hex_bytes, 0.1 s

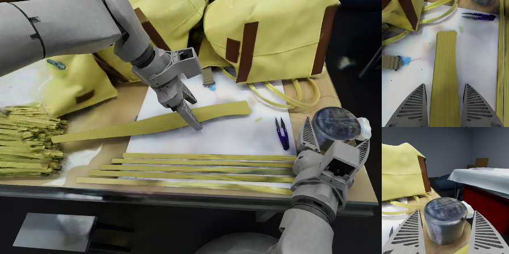R 294 458 255, 56 26 79, 82 0 -58, 119. L -50 484 363, 34 94 5, 14 0 -99, 91. Camera 512, -11 83 54, 99 13 0

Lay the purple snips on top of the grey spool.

87D7E575E8577C07D30377F37FB7358008008003C0
